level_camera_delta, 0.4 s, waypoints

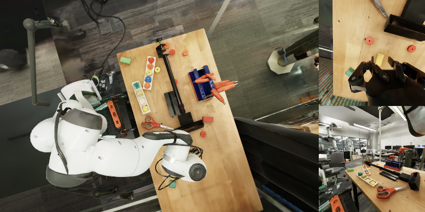R 141 990 -215, -1 100 -1, 84 1 54, 51. Camera 1072, 0 100 6, 100 1 0

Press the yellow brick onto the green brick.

R527524469501518500501
